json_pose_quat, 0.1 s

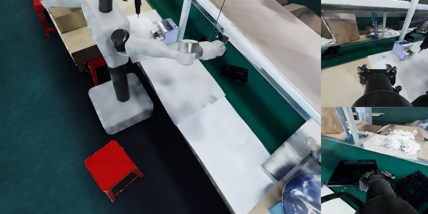R 734 -301 56, 65 31 -70, 43 -90 -1, 12. L 297 441 167, 75 -32 -58, -39 -92 1, 88. Camera -235 -961 1102, 27 38 -88, 87 -48 6
{"right": {"position": [0.734, -0.301, 0.056], "rotation": [0.088, -0.900, -0.200, -0.378], "gripper": 0.012}, "left": {"position": [0.297, 0.441, 0.167], "rotation": [0.097, 0.872, -0.172, 0.447], "gripper": 0.088}}

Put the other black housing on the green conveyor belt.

{"right": {"position": [0.748, -0.305, 0.034], "rotation": [0.077, -0.905, -0.176, -0.380], "gripper": 0.000}}
